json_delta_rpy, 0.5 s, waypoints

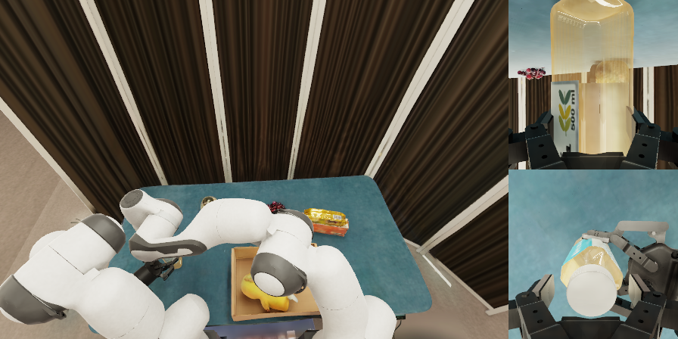R 325 380 193, 0 0 -100, -90 44 0, 68. L 328 380 99, 80 -54 -25, 56 83 0, 57. Camera -75 12 1107, 66 1 -75, 0 -100 -1

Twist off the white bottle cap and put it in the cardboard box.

{"right": {"position": {"x": -0.1, "y": -0.5, "z": 0.9}, "grip": 0.29}, "left": {"position": {"x": -0.1, "y": 0.0, "z": 0.1}, "grip": 0.19}}
